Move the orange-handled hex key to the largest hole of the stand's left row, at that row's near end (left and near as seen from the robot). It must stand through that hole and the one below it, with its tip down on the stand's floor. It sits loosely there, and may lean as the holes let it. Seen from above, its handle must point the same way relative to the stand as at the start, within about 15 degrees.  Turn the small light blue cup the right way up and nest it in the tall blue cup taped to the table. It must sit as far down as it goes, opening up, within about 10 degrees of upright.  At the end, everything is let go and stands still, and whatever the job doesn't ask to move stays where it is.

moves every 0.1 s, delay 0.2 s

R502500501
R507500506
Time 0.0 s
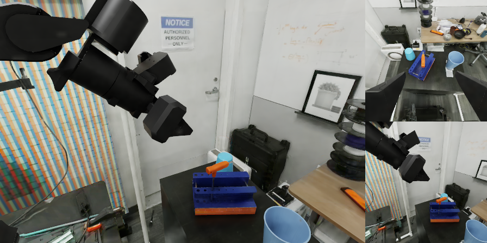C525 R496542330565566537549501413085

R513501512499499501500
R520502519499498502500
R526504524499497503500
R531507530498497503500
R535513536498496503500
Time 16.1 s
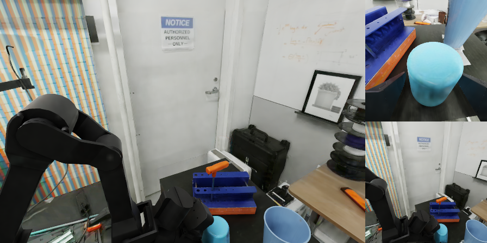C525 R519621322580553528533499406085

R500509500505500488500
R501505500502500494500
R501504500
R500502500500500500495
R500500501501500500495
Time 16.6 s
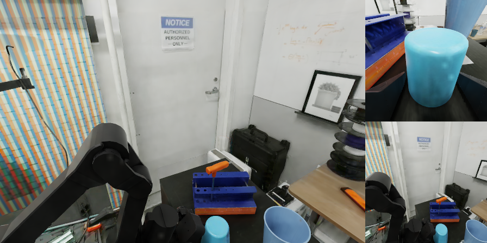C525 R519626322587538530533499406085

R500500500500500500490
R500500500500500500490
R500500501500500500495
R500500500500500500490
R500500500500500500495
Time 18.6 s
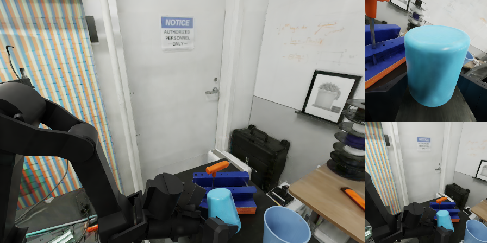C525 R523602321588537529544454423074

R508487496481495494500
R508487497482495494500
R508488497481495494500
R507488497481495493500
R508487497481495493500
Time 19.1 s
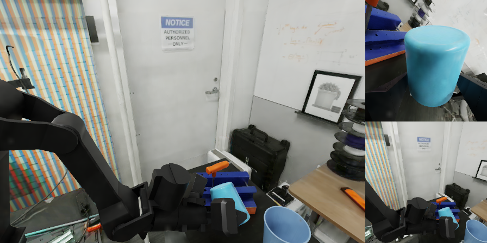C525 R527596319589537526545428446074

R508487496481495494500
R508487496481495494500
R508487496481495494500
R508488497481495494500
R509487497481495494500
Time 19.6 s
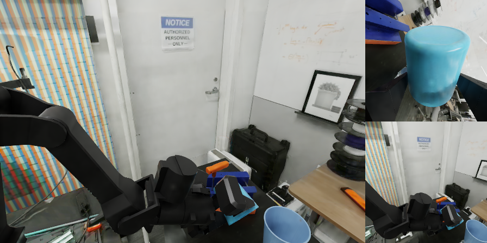C525 R531591318591535523540411477074

R509487497481495494500
R508487497481495494500
R509488496481495494500
R509487496482495494500
R508488497481495494500
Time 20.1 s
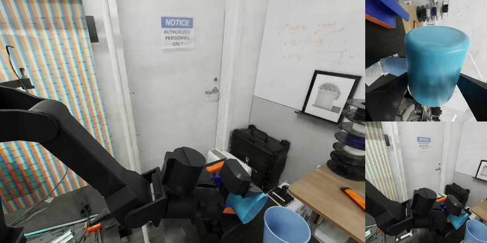C525 R535584316592533521531406511074

R508487497481495494500
R509487497481495494500
R509488497481495494500
R508488497481495494500
R508487496481495493500
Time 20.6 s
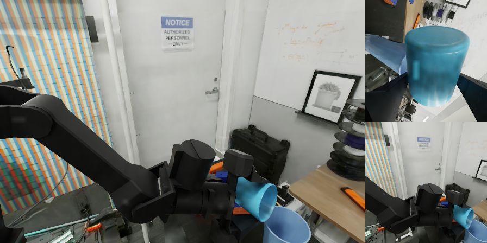C525 R540579315593530520520411541074

R508488496481495494500
R509487496481496494500
R505492498489498496500
R502496500497499498500
R500501501
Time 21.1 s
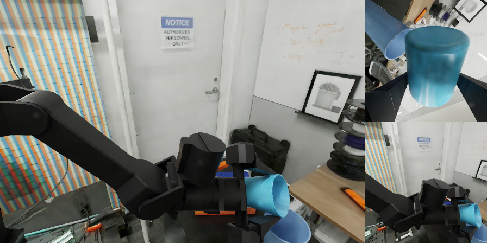C525 R544573313594526520505429570074

hold
hold
hold
R501500500498500499500
R505498500494499496500
R511497501488498491500
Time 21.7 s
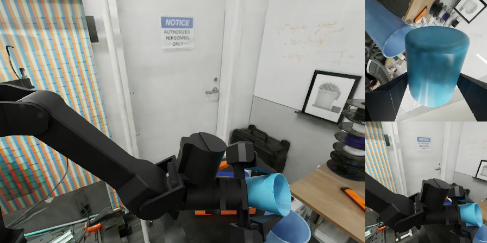C525 R545573313595526520504430571074

R515496502483497486500
R517496501479497484500
R516496500477498482500
R515496500476499481500
R512497500476501481500
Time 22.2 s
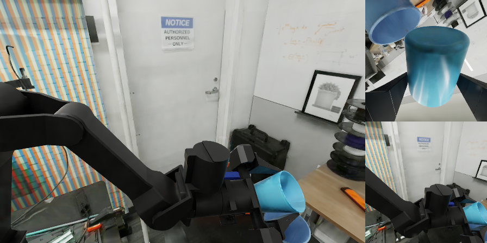C525 R551572314597512520489451586074

R510497499478502483500
R507499499480503485500
R504499499485502488500
R502500499491502493500
R501499500496501497500
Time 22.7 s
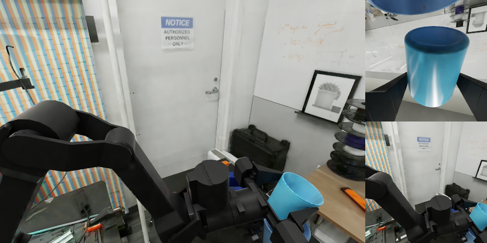C525 R556571314598491519480491598074

hold
hold
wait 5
R501506500
R502512500
R502516501
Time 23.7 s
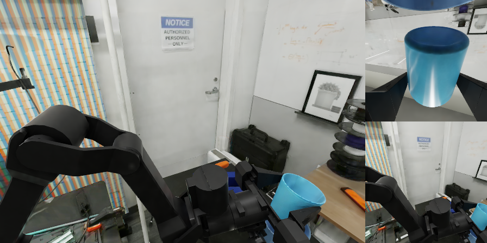C525 R556571313597488519480497598074

R502515500
R503514500
R502511500
R500511501500500503500
R498512500499500505500
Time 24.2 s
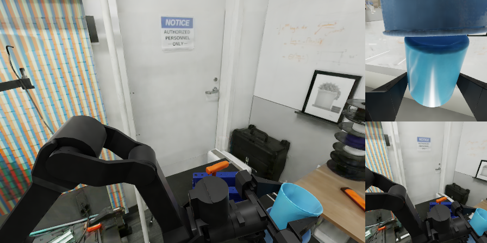C525 R557579313597488519481497598074

R498513500499500506500
R498511500499500506500
R498510501499499505500
R498510500499500505500
R498509500499500504500
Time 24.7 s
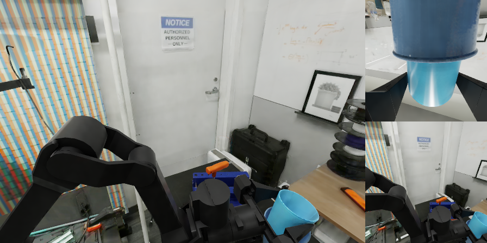C525 R557583313598495519481497598074

R499506499
R499504500500500503500
R499507500500500505500
R498507500499500505500
R499507500499500504500
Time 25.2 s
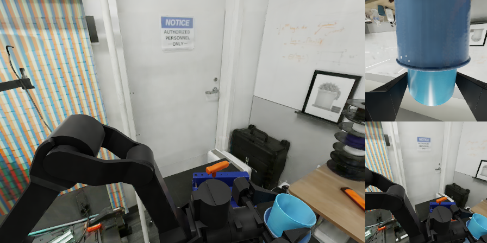C525 R556586313598501519481497598074

R499506500499500503500
R499505500500500503500
R498505500499500503500
R498505500499500504500
R499506499499500504500
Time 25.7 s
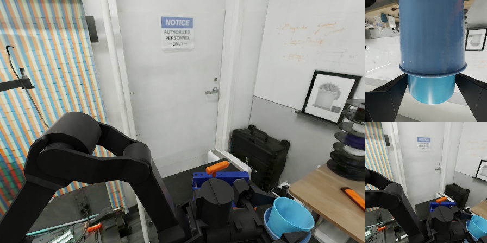C525 R555589313598507519481497598074

R499506500500500504500
R499505500500500503500
R499504500
R500503500
R500504501
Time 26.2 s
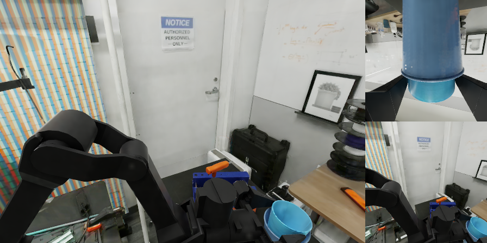C525 R555591313597513519481497598074

R500502501
hold
hold
hold
hold
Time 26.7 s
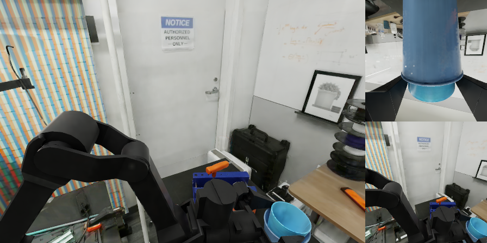C525 R555592313597514519481497598074

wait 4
R500501499500500501514
R500501499499500501512
R500490500500500500509
R499481500
R495469499508500502500
R490461498515501505500
R474460495519502506500
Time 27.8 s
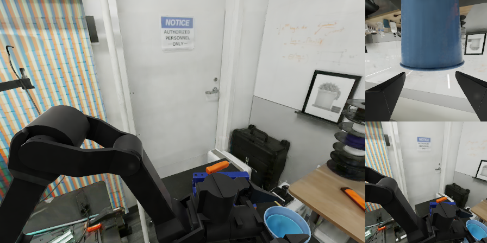C525 R555587313597514519481496598085

R460464493519502506500
R452469490518502506500
R451469490518502506500
R470482494511501504500
R490495497504500502500
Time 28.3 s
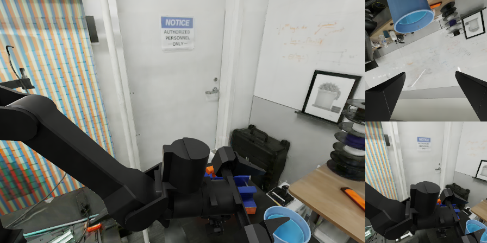C525 R539568310597517520487464593085

hold
hold
hold
hold
hold
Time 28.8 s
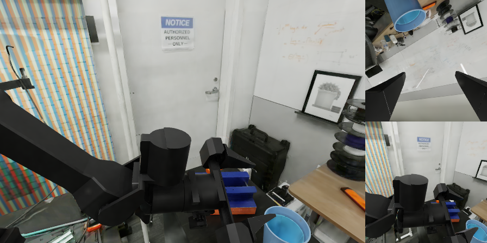C525 R534564309596518520489458590085

R500501501
R500501501502500501500
R499502502504500501500
R499504503507501502500
R498504506509500503500
R498505507511500504500
R497506507513500505500
R497507507515500505500
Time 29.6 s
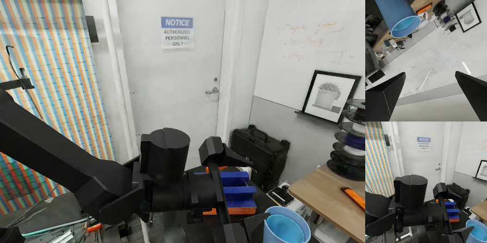C525 R533566311596519522491449585085

R496507510517499506500
R496508510519500507500
R495508511520500508500
R494510512521501508500
R494509513522501509500
